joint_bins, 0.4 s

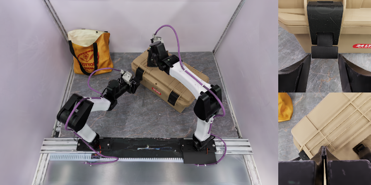R joints 33 108 101 -30 12 25, 446 -21 238, 76 29 -58, 17 -95 -25, 0. L joints -28 93 33 51 13 2, 368 65 136, 75 -65 -14, -66 -75 1, 50. Camera -166 9 954, 49 3 -87, 1 -100 -3

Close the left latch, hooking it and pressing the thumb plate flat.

127 128 128 129 129 127 0 127 149 131 151 127 127 135
